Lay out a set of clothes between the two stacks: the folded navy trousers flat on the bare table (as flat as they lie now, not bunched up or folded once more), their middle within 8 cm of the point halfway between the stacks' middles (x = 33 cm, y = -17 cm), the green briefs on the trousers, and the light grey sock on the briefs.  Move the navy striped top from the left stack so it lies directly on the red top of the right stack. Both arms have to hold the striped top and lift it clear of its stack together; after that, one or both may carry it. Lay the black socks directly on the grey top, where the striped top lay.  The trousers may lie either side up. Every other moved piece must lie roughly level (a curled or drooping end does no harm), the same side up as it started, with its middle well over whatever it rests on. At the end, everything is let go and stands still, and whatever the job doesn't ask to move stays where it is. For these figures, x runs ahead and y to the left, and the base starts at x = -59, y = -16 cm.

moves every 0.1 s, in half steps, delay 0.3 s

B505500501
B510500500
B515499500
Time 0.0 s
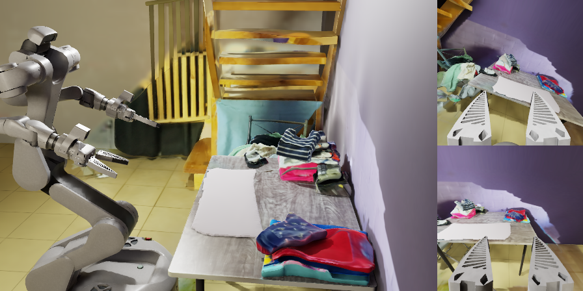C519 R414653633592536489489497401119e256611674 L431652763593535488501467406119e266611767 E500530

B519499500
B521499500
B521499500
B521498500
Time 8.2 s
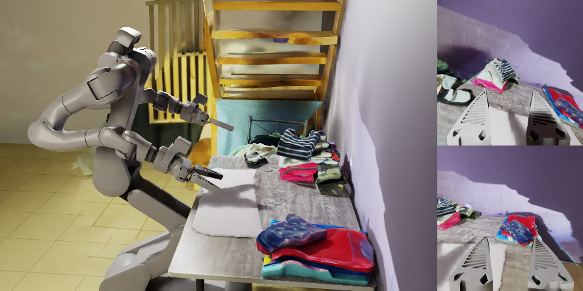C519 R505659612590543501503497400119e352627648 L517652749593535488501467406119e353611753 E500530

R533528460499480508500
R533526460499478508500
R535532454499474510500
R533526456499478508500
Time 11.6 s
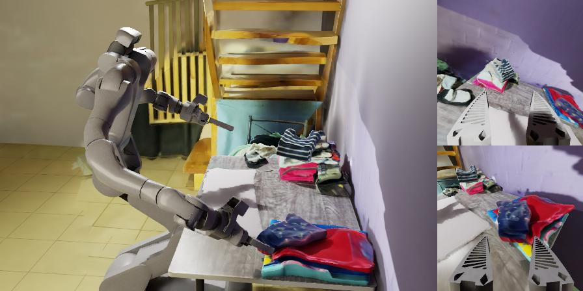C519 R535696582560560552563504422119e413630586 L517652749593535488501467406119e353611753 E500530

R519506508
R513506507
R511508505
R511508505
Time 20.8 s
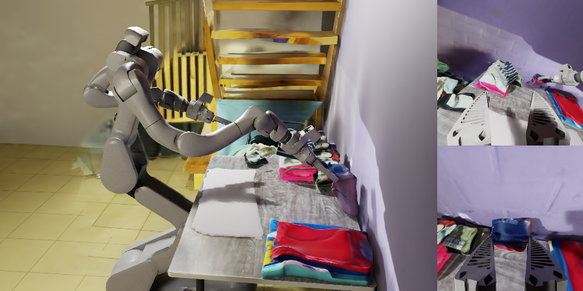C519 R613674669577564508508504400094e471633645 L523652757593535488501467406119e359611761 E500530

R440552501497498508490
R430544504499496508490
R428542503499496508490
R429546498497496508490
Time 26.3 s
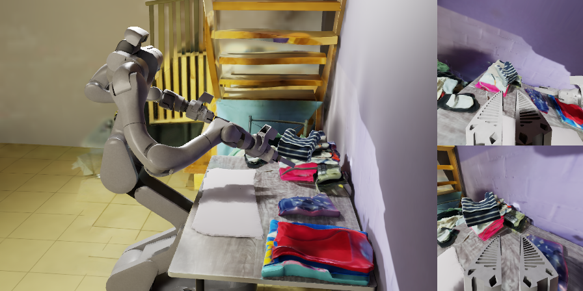C519 R575673700569553549556503417053e448640616 L523652757593535488501467406035e360608780 E500530

R543474519501480494496
R539480540503470496500 Le504496520
R541472521503482496500 Le504496520
R537474520502484496500
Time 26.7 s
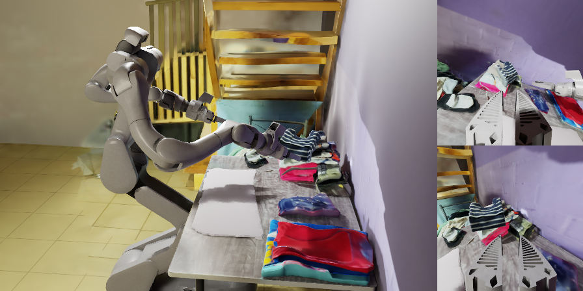C519 R581670707561549562570504428045e456635615 L523652757593535488501467406035e360607780 E500530

R529486527502480498500
R535480522504482498500
R528480519502486498500
R522484515502488498494
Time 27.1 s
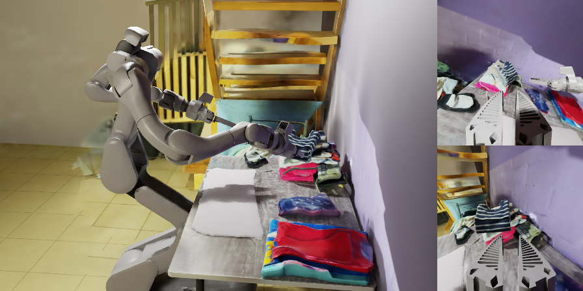C519 R586668713550548572580505441042e466630618 L523652757593535488501467406035e360607782 E500530

R518486514502490498494 Le504496520
R518490512500492498500 Le505496522
R513492510500494498500
R511492511502494498500e513494523
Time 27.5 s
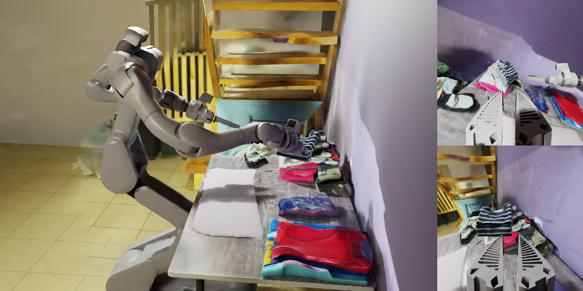C519 R591666716543546578586506449037e473626622 L523652757593535488501467406035e360607783 E500530

R509494509502494498500
R511492511502494498500
R509494507
R505496505 Le504496516
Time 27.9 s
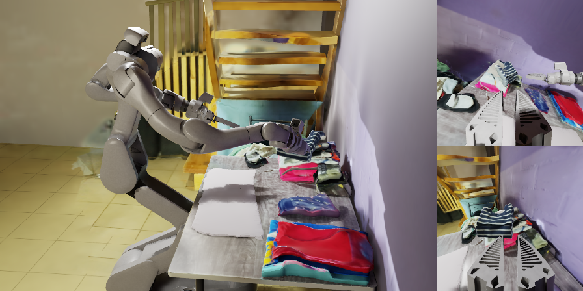C519 R592665718539546580588505454036e477624626 L523652757593535488501467406035e361606785 E500530

R502498504 Le504496514
hold
hold
hold
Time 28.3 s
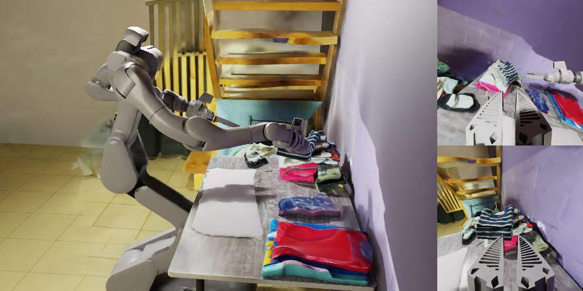C519 R594664719538545581589505455036e479623628 L523652757593535488501467406035e361606786 E500530

hold
L526506499502496500500
L554514496502492498500
L571514489502492496500
L575514491502492496500
L568510492502494496500
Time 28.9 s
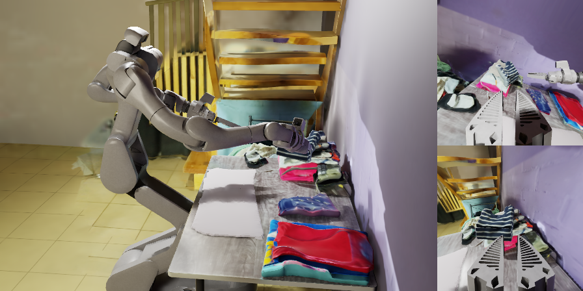C519 R594664719538545581589505456036e479623629 L526653757593536491503467406035e364611786 E500530

L567512490503492496500
L569518486505488493500
L565516486503488494500
L557514487503484494500
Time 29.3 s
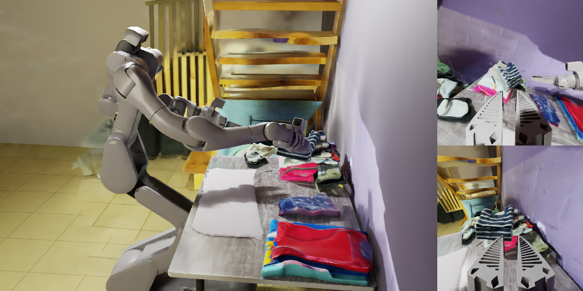C519 R594664719538545581589505456036e479623629 L539657755594534497508468405035e377628783 E500530

L547514486503482494500
L539514485503484494500
L533510488503488494500
L523506491502492496500
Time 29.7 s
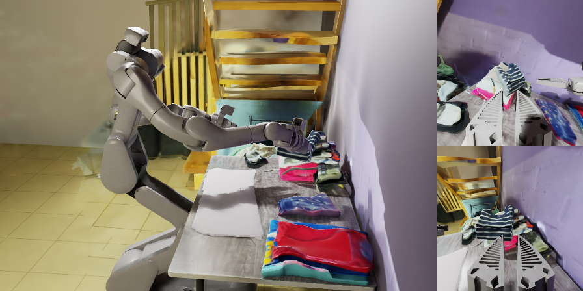C519 R594664719538545581589505456036e479623629 L550662753595531507517471406035e389640777 E500530

L517504494502494498500
L515504492502494498500
L513504490502494496500
L511502493500494496500
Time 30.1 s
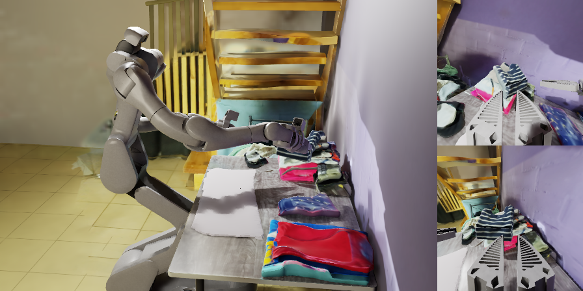C519 R594664719538545581589505456036e479623629 L556665751595528515523473407035e395645771 E500530

L511502495500494498500
L511502495
L511502493502496498500
L509500493
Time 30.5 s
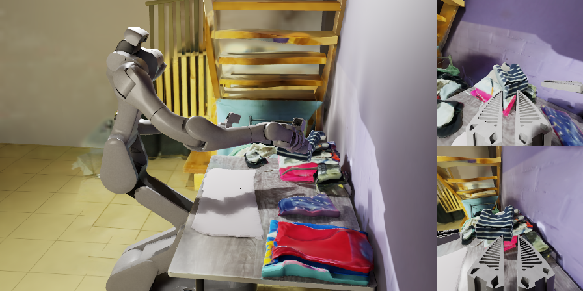C519 R594664719538545581589505456036e479623629 L558667750594527520527473408035e398647768 E500530

L505498495
L502496498
L502496498
L502496498
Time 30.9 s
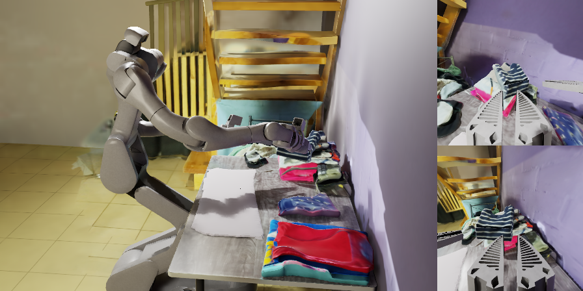C519 R594664719538545581589505456036e479623629 L559668749594526522529473408035e401648766 E500530

L502496498
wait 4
R508514517498496500500 L515508506502498498500
R514530535494496503500 L532518512503496496500
R520528546494496503500 L538520516505496493505
R517522544 L536514512503498496505
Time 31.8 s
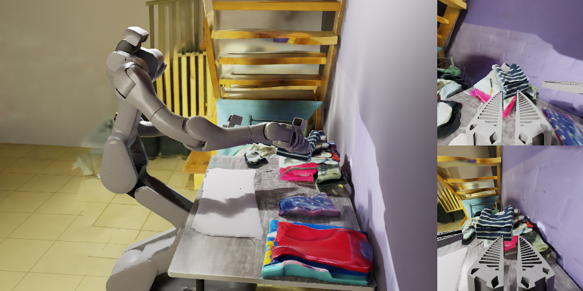C519 R594665720537546581590505456036e479622630 L560668749594526522529473408035e402648766 E500530

R516516536498496500500 L529510509502500496500
R512514531 L523506507
R511506527 L517508506
R509506523498500500500 L515504504e518504512
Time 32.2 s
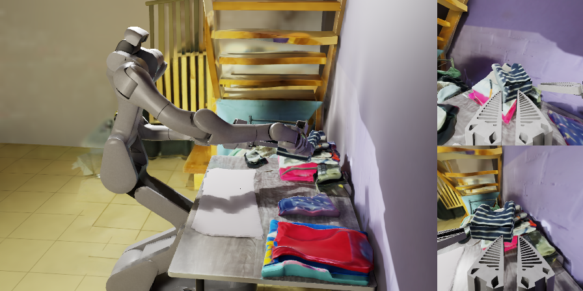C519 R597672727534549580591505458036e484619641 L566671751594522525530475408039e407650766 E500530

R506506517 L512504503e518504512
R504500514 L508500503
R503502510 L506502501
R503502510e507482537 L508504503
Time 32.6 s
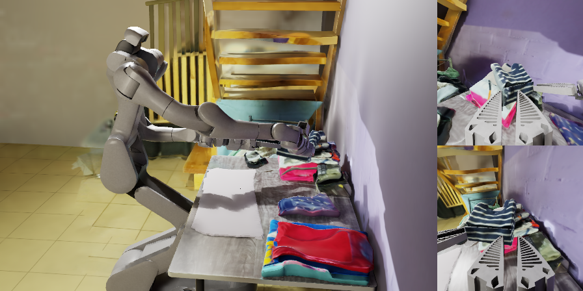C519 R599674731534550580591504459036e486615649 L569673752595521525530475408039e410651766 E500530

R503502512e507478543 L508504503
R494512521 L509504505
R498510518 L509504505
R503498510502498500464 L506504503500500500461
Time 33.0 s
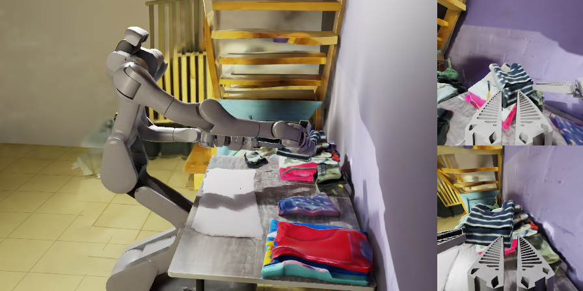C519 R601674732534550579591503459036e487613655 L571673752595521525530475408039e412651767 E500530

R503496506500498500464 L504502502500500500461
R497496508502496500484e499502494 L499500494500502500480
R495496511502496500492e499508490 L503498488500504500492
R495496507502496502492 L503500488500504500492
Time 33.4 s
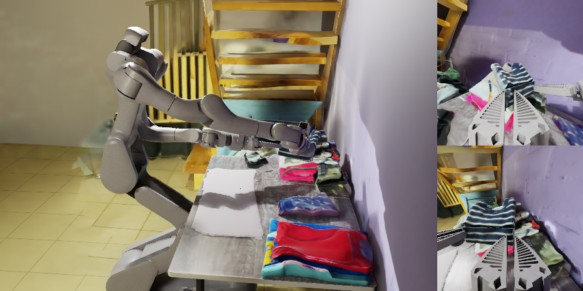C519 R601676733535551579591503458013e488609662 L571674754594521527531475408015e413652767 E500530

R495496509502496502492 L503500490500504500492
R495496509e499504492 L503500490
R495498509e499506492 L503500490
R495498509e499506492 L503500490
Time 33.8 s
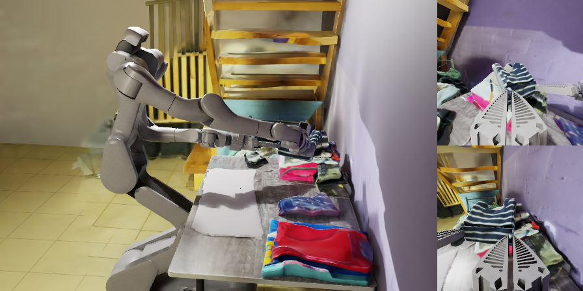C519 R602676733535551579591503458009e488609662 L571674755594521527532476408009e413652767 E500530

R495498509e499506492 L503500490
R495498509e499506492 L503500490
R495498509e499506492 L501500490
R495498509e499506492 L501500490
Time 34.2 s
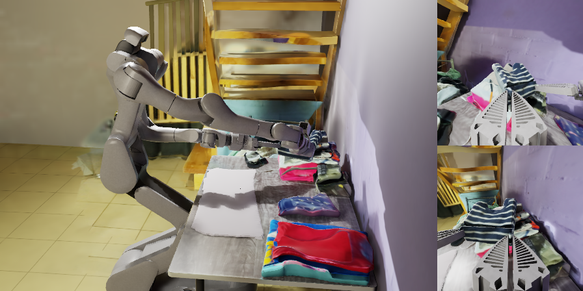C519 R602676733535551579591503458009e488609662 L571674755594521527532476408009e413652767 E500530

R495498509e499506492 L503500488
R495498509e499506492 L503500488
R495498509e499506492 L503500490
R495498509e499506492 L503500490
R495498509e499506492 L503500488
R495498509e499506492 L503500488
R495470511500498502492 L503474492498504500492
R498450514 L505448493496504500492
R496456515e493534438 L503460496
R493448509498502502492e490550417 L503454496496502502492
R481442496495502507492e493534428 L505442495495504505492
R482428488495506507492e496518446 L509422491492508503492
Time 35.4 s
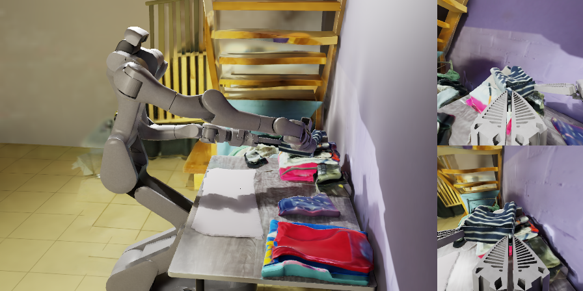C519 R603670734534551579591503459009e489607661 L572667755594521526531475408009e413652767 E500530

R486420488497508506492 L508412487494512503492
R488414483497508506492 L510406483494514503492
R492404481497510504492 L512402480494514503492
R492408483497510504492 L512408478494514503492
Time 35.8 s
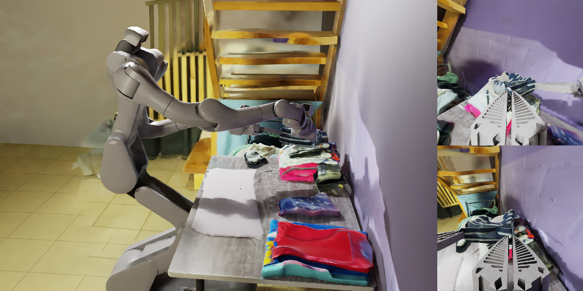C519 R603656733536554576589503455009e489611649 L572655755594525523529473408009e415652766 E500530

R492418485497508504492 L510416481494514503492
R493452495 L506450485496508500492
R494480503 L505478487
R493496505 L501496490e503500510
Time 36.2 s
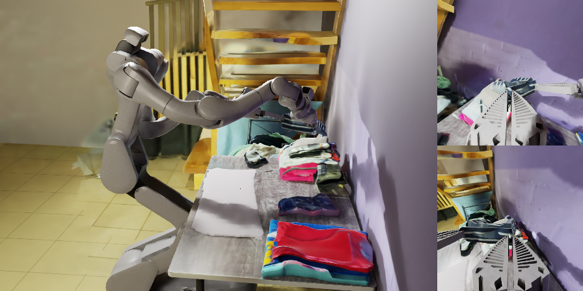C519 R602640728540558571585505448009e491607644 L574638753595528514522471407009e423653764 E500530

R493498505 L501498490e501500510
R493496507 L501498492
R493496507 L501498492
R493498507 L501498492
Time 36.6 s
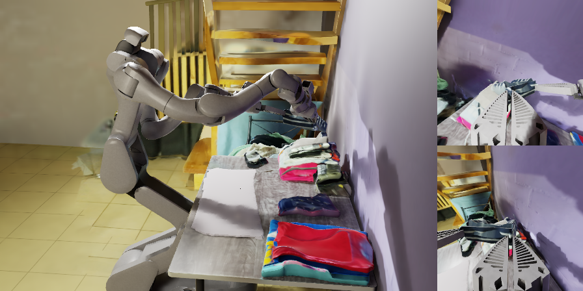C519 R602635727541559570585504447009e492605643 L574634752595529512521470407009e427654762 E500530

R493498507 L501498492
R495498507 L501498492
R495498507 L501498492
R493498507 L501498492
R493496507 L501498492
R495496507 L501498492
R495498507 L501498492
R493498507 L501498492
R491502477500504502492 L504502467498508500493
R488508447500510504492 L505504441496512502493
R488514447498508504492 L505508439496512502493
R488518447498508504492 L503510441496512502493
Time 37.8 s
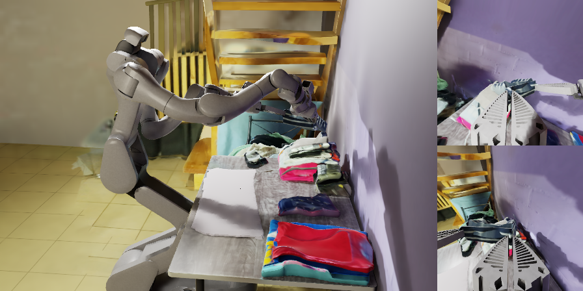C519 R602635726541559569584504446009e492605642 L575634751595528512521470407008e427654763 E500530

R487516439499508506492 L502510433496514502493
R486518431497510506492 L501510425495516505493
R488514451498508504492 L501508443497512504493
R488514451498506504492 L501508443496510502493e517500506
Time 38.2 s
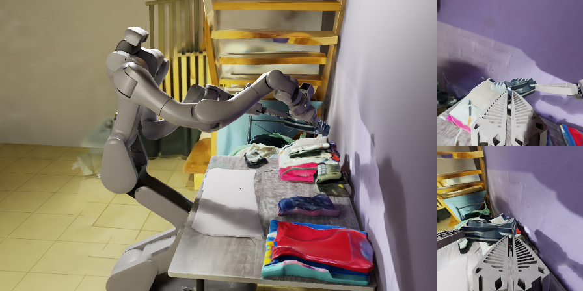C519 R601636714545561566580505440009e490608636 L575635741595530505515468406008e429654761 E500530

R487516441497508506492 L502512433496512502493e517500506
R486516433497510506492 L504512429497514504493
R487514455498506504492 L502506449496512502493
R486514453498506504492 L501506445496512502493
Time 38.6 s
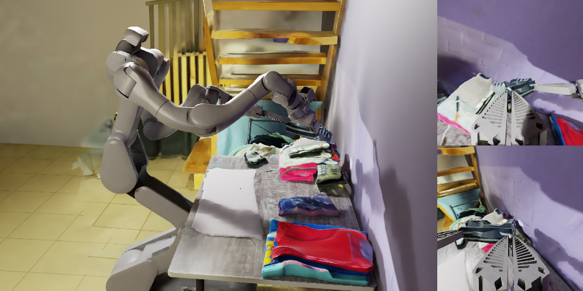C519 R600639702548563561576505435009e487611630 L576637730595532497509466406008e432654760 E500530

R487516441499508506492 L502510433495512505493
R486518431497510506492e485496458 L501510423495514505493
R489514455498506504492e490494465 L499506446496512502493e517500506
R488512451497506504492 L501506443496512502493e519500508
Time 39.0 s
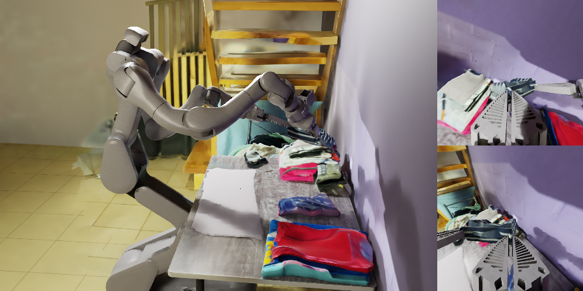C519 R599640690550566557572506430009e485612625 L577639720593534490503465407008e434654759 E500530

R487512443497508506492 L502508437496512502493
R486516433497510506492 L503510427495514505493
R489514457498508504492 L502506447494510503493
R489514455498508504492 L501506443496510502493
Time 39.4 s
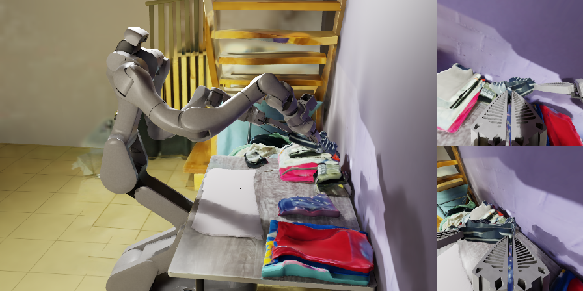C519 R597643678551568552567506426009e483611618 L577641709591536483497463407008e438654758 E500530

R487516443499508506492e486488463 L502508433496512502493
R488518433499508506492e483484456 L503510423495514505493e530496496
R492510453498506504492 L501502441494512503493e525496503
R491510457498506504492 L504502447496510502493
